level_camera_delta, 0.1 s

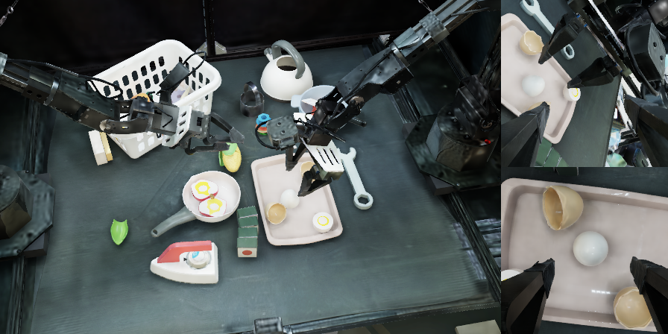R 86 856 683, -40 91 -13, -31 0 95, 58. L -37 746 681, 91 39 12, 40 -78 -48, 59. Camera 927, 0 77 64, 100 0 0

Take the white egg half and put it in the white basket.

R501501502500500500501 L500500500
